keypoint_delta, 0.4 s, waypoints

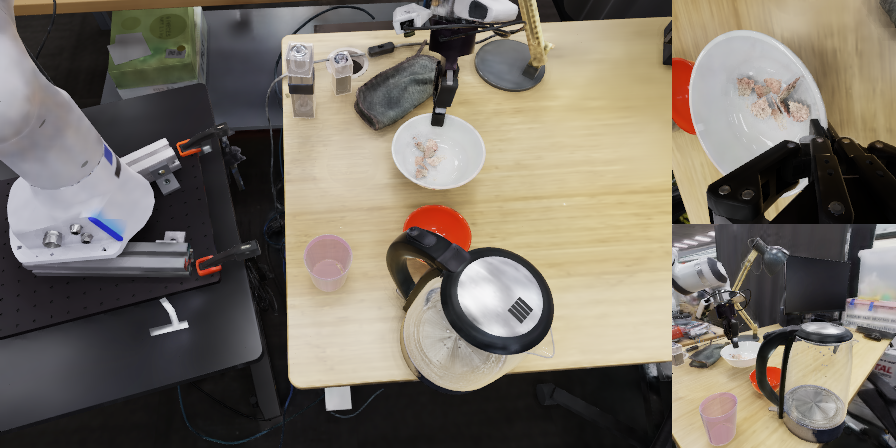R 182 628 526, -6 86 -51, 12 51 85, 4. Camera 709, 0 89 45, 100 0 0

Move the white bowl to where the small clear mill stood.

R541510483555502508541498500
